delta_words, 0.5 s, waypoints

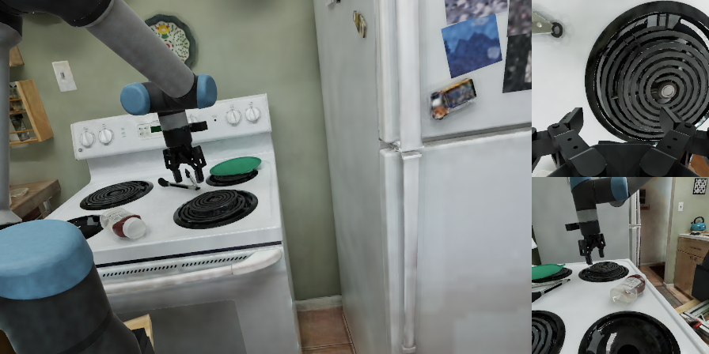R -272 336 947, 5 99 -10, 83 -10 -55, 85. Camera 420, -5 35 93, 99 14 0

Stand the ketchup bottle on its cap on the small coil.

R left 131 near 35 tipnear 19 ccw 46 open 1
